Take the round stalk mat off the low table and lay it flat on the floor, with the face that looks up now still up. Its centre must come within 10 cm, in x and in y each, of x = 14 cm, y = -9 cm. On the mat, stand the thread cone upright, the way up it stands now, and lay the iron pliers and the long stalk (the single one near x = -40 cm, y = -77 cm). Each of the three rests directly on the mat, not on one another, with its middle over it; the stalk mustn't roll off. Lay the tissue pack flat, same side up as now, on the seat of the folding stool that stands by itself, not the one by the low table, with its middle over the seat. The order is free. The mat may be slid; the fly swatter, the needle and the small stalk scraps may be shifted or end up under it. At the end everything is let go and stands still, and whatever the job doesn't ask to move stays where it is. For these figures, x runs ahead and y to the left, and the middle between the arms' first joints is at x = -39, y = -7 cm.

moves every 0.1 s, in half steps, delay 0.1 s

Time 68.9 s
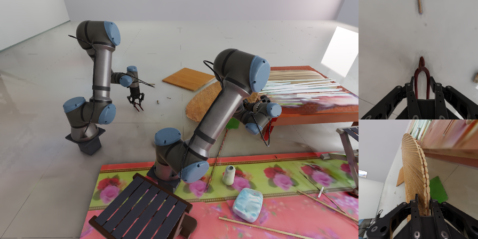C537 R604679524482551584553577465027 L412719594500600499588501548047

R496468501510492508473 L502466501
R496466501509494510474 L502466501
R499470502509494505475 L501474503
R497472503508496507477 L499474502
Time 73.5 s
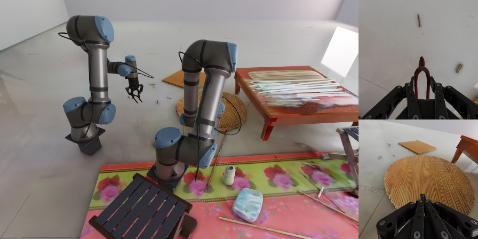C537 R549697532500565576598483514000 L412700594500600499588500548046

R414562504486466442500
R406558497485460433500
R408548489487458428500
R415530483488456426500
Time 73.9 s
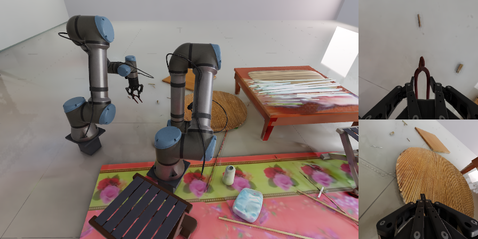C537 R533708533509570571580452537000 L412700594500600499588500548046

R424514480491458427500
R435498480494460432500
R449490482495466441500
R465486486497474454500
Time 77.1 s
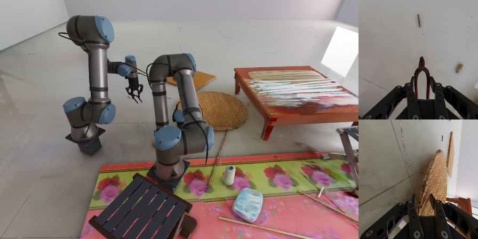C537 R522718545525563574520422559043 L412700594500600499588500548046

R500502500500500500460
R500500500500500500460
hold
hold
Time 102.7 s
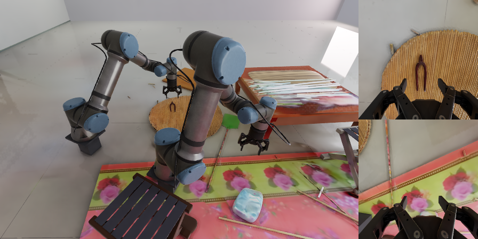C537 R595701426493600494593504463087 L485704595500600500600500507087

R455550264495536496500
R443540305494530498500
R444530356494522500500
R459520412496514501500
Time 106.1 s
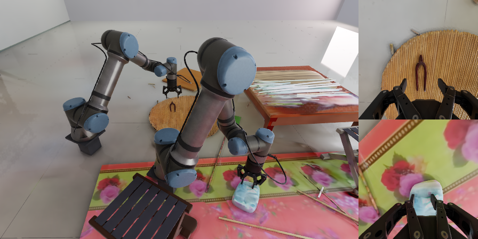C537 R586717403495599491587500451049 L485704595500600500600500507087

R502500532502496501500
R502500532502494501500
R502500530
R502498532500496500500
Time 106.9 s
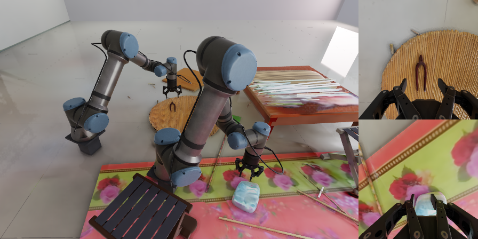C537 R586717415495599491590500456049 L485704595500600500600500507087

R503498533
R503500535500496500500
R502500530500496500500
R502500530
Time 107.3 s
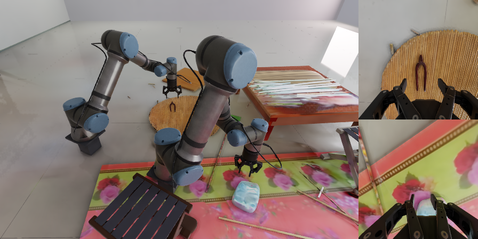C537 R587717420496599490591500459049 L485704595500600500600500507087

R502500530500496500500
R501500534500496500500
R501500534500494500500
R501500534
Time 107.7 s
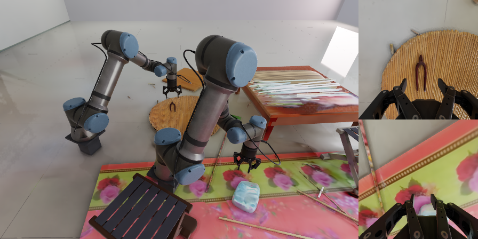C537 R587717427496599490593500462049 L485704595500600500600500507087

R503500533500496500500
R501500522
R502500520499496502500
R501500522
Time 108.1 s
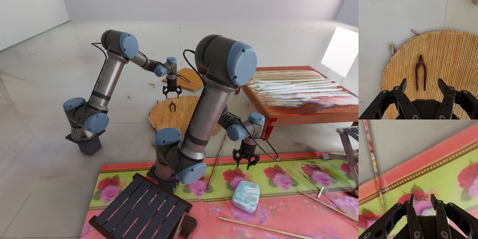C537 R587717431497599490593500464049 L485704595500600500600500507087

R502500524500496500500
R500488513
R501476504
R500474500
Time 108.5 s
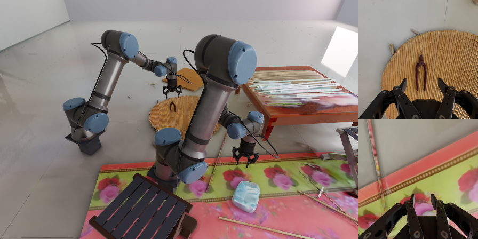C537 R587716434497599490594500466049 L485704595500600500600500507087

R502472501500500500480
R502470501502500501480
R502464501502500501482
R502466501
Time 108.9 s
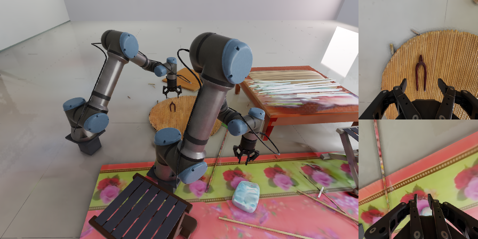C537 R587711434496599490594500466031 L485704595500600500600500507087

R502474501
R502486501
R502494501
hold
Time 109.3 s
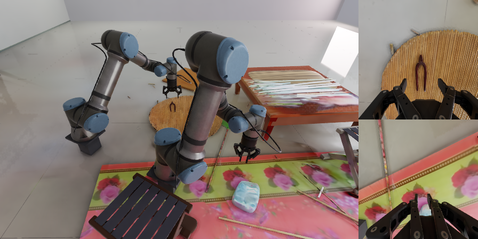C537 R587708434496599490594500466029 L485704595500600500600500507087

hold
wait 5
R501502496497500501500
R510504482495502507500
R524510462491502514500
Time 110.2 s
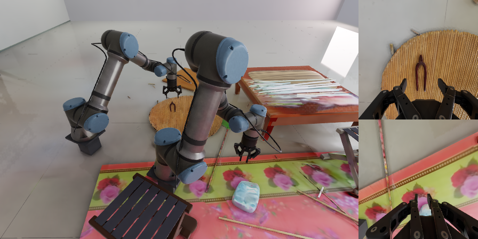C537 R588707433495599489594501466029 L485704595500600500600500507087

R534514440488504521500
R538514422486504529500
R537512405486506535500
R535510392486506540500
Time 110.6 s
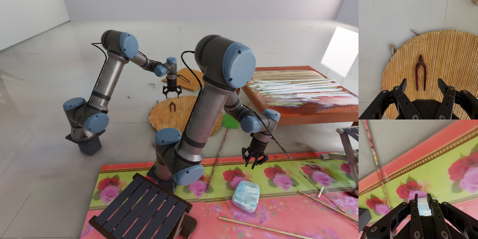C537 R594709422481597483592512463029 L485704595500600500600500507087

R530508381489506543500
R524502377495506545500
R513498376499508546500
R505494381502508543500
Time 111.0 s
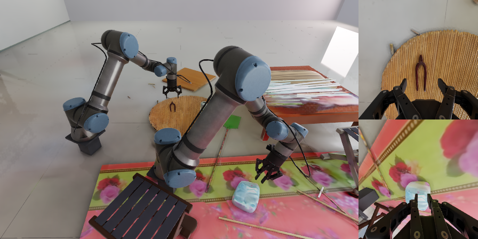C537 R599710401455587479584534458029 L485704595500600500600500507087

R499492392503508539500
R495490409506506532500
R493492430504506525500
R494496458503504516500
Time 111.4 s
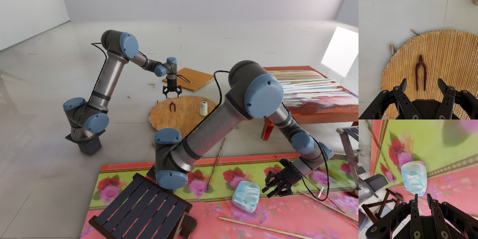C537 R599707382435574484572554456029 L485704595500600500600500507087

R496500482502502507500
R498502495
hold
hold
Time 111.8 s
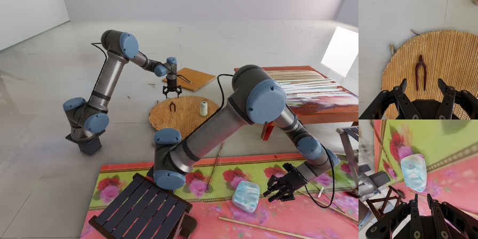C537 R599707378431571486569557455029 L485704595500600500600500507087

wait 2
L527500465498506499500
L589498376492522497500
L655496261487542495500
L617496310489534496500
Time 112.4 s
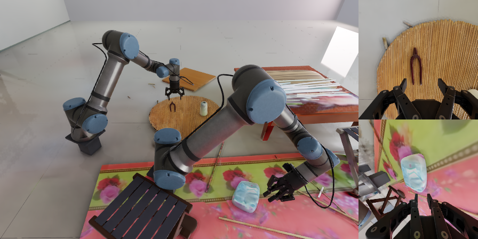C537 R599707378431571486569557455029 L495704582501600497600499499087

L607496283489536496500
L592494271488536498500
L579494301490532499500
L537496386494518500500
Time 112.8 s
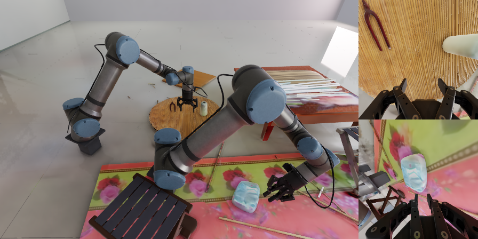C537 R599707378431571486569557455029 L515703541501599489597496475087

L512498460498506499500
L509500467
hold
hold
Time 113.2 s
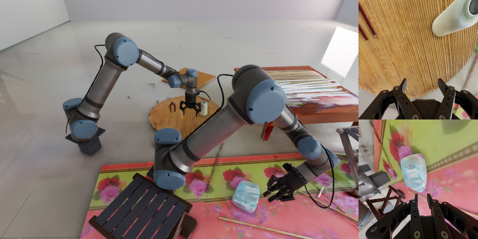C537 R599707378431571486569557455029 L518703531501599488595495470087

hold
L524502479499502497500
L589508419494506487500
L672518327485512476500
L727526223478520467500
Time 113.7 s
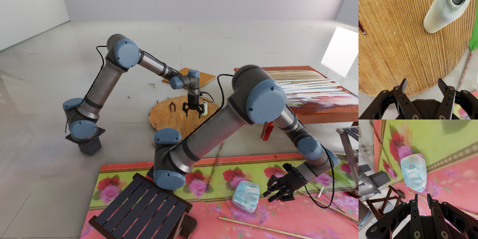C537 R599707378431571486569557455029 L533703518508598484594487467087

L654518293482516479500
L645518239478518478500
L639516165470524477500
L617516204473520480500
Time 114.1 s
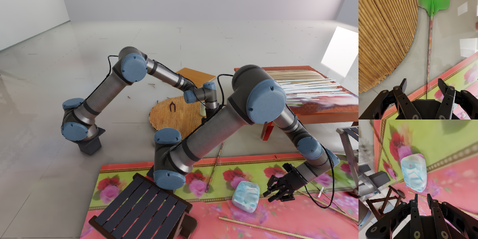C537 R599707378431571486569557455029 L565707466521592467585466460087

L570514205471522486500
L540510190470524488500
L529510226474522489500
L500508299481516493500
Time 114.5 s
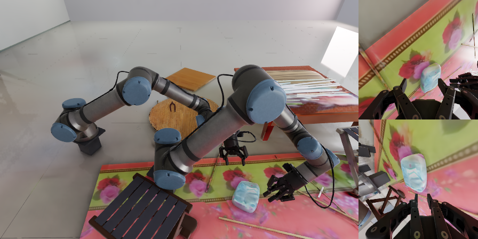C537 R599707378431571486569557455029 L575708417523584450576453456087

L493506366487510495500
L494504388491510497500
L497504473
hold
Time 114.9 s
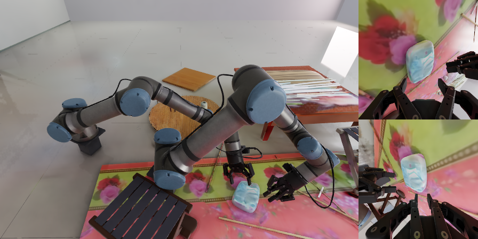C537 R599707378431571486569557455029 L575708394522579442572447455087

L500504500
L498504499
L498504499
hold
hold
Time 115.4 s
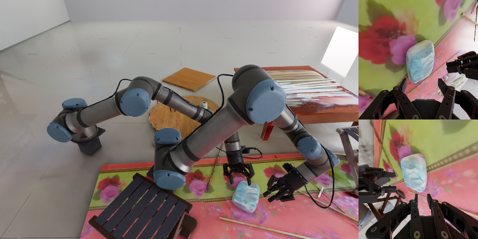C537 R599707378431571486569557455029 L574709394521579442572447455087

hold
R503510503500498500470 L503514499
R504518506500496500470 L504524495500498500500
R506524508499496502472 L506532494
R506524508499496502487 L505530493
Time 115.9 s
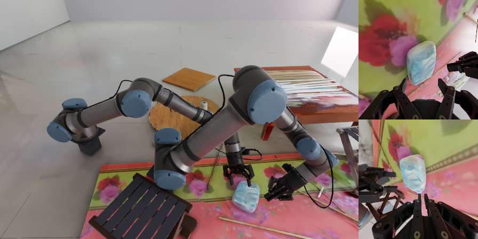C537 R599710379431571485569558456000 L575712394522579443572447455087

R504518506 L504522495
R503520503 L504520495
R502526501 L506520494
R502532501 L508524494
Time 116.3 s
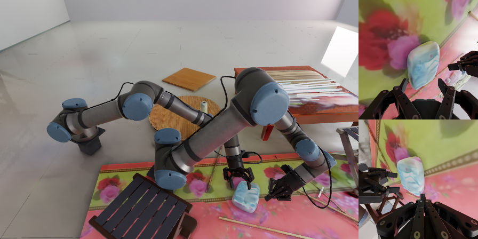C537 R600714380431571484569558457000 L576717393522579443572447455087

R497530503 L509520493
R492530506 L511518493
R492520506 L506512494
R487514508 L506508496
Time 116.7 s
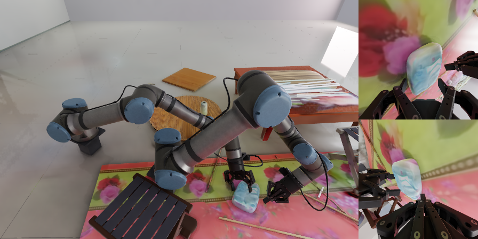C537 R599718380431571484569558457000 L577720392522579443572447455087

R483512511 L506506496
R478512514 L506506496
R482510515 L503506497
R485504512
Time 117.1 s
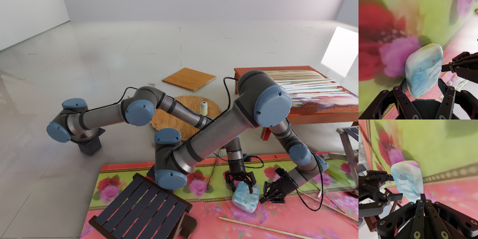C537 R596721382431570484569558457000 L578721391522579443572447455087

R490504509
R494500506
R494500504
R496498505
